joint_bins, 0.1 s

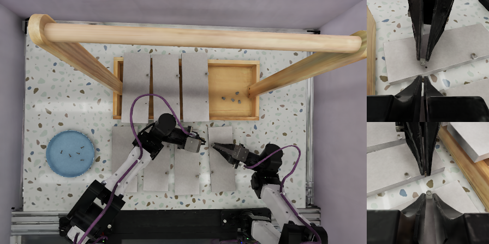R joints -8 94 22 34 -70 -38, 290 -189 52, 38 90 -21, 92 -39 2, 9. L joints -39 131 77 26 63 23, 306 -136 55, -26 -94 -20, -97 26 5, 5. Camera 378 -20 900, 1 -6 -100, -2 -100 5

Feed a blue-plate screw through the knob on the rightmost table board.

128 128 128 128 128 128 12 128 129 130 126 129 129 0
